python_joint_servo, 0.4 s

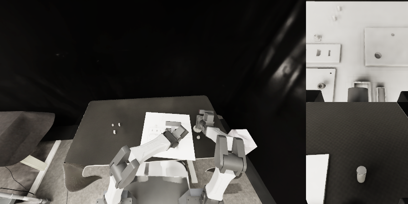R joints -11 109 64 5 -2 0, 472 -339 38, 76 -12 -63, -17 -99 -1, 38. L joints -54 114 92 -37 -29 -39, 325 -91 87, 65 -7 -76, -12 -99 -1, 29. Camera -58 20 865, 70 0 -72, -2 -100 -2
right.servo_j([-0.195, 1.894, 1.112, 0.094, -0.026, -0.004])
right.gripper.move(0.038)
left.servo_j([-0.937, 1.996, 1.600, -0.644, -0.508, -0.675])
left.gripper.move(0.029)

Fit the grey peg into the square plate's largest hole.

right.servo_j([-0.202, 1.883, 1.143, 0.126, -0.007, -0.003])
right.gripper.move(0.037)
left.servo_j([-0.946, 2.035, 1.560, -0.553, -0.518, -0.688])
left.gripper.move(0.000)
